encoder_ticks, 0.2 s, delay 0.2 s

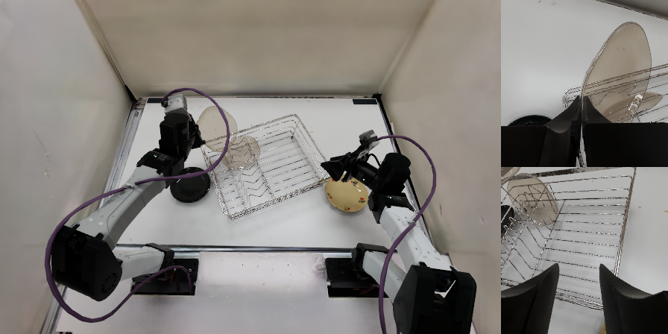R joints -8 56 24 17 -47 6, 300 -222 181, 76 62 -18, 57 -78 -28, 42. L joints -18 72 55 -7 -16 -22, 388 205 229, 92 -3 -39, 7 -97 24, 3. Camera -120 23 855, 51 1 -86, 0 -100 -1
1956,2680,2324,2237,1513,2113,42,1839,2869,2675,1970,1864,1794,3

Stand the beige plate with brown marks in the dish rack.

1763,2627,2295,2047,1401,2129,42,1782,2864,2709,1985,1871,1915,0
